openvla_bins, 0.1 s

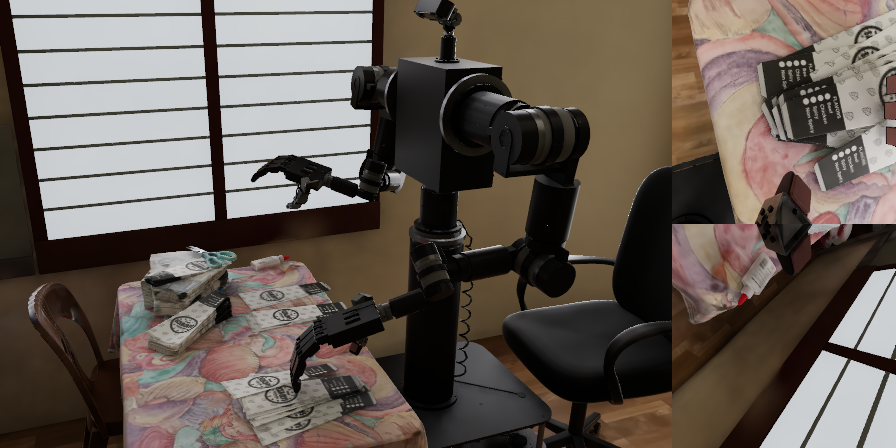R -179 -87 2334, -87 47 -18, -35 -32 88, 117, tips -37 84 168, 68 210 227, 65 238 202, 65 258 170. L 23 348 1665, -43 28 86, 51 -70 49, 117, tips -32 -92 163, 54 -217 211, 48 -243 186, 46 -261 153. Camera 957, 0 -94 -34

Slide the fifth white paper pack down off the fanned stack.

128 128 128 128 128 128 255 128 128 128 128 128 128 128 128 128 128 128 128 126 127 130 128 128 128 244 128 128 128 128 128 128 128 128 128 128 128 128
